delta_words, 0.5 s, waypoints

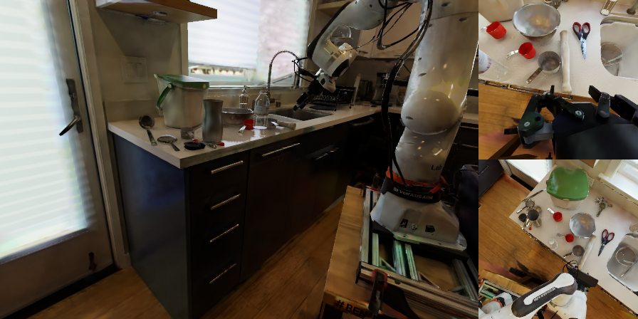R 301 161 1198, -49 81 32, 56 1 83, 81. Camera 270, 2 35 94, 100 -6 0

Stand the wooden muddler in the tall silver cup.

R left 49 down 90 away 32 tipaway 0 close 23
